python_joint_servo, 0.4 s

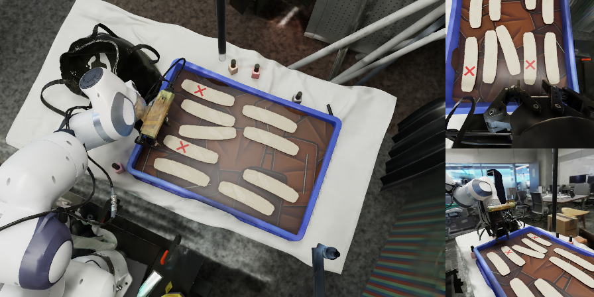R joints 5 2 -1 -140 -34 134 -59, 461 -47 114, -4 -41 -91, -100 5 2, 62. Camera 229 -324 1272, 21 7 -97, 33 -95 0
arm.servo_j([0.087, 0.040, -0.023, -2.446, -0.586, 2.337, -1.032])
arm.gripper.move(0.062)

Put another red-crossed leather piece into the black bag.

arm.servo_j([0.074, 0.053, -0.038, -2.470, -0.634, 2.387, -1.001])
